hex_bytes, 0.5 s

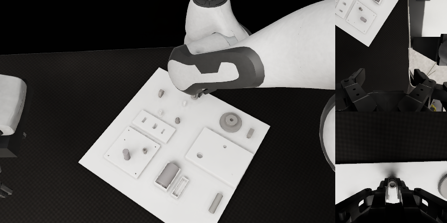R 83 727 489, 0 100 0, 82 0 -57, 14. L -243 449 167, 1 100 0, 2 0 -100, 85. Camera 771, 0 87 50, 100 0 0

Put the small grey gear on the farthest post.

7FF8017EA8008067D9F50800800800800800800003
